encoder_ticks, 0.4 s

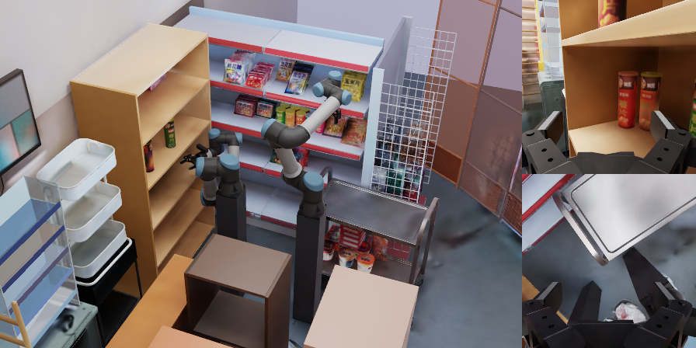R joints -203 -114 96 -72 -89 17, 330 -252 35, 1 1 -100, -65 -76 -1, 85. L joints -160 63 -113 50 -45 180, 148 643 -408, -90 43 0, 43 90 0, 82. Camera -2856 -1071 2003, 75 30 -59, 37 -93 0
-263,749,3143,1224,1032,2241,85,226,2768,759,2613,1539,4097,82

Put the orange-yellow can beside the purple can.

-263,749,3143,1224,1032,2241,85,344,2795,972,2380,1588,4094,82
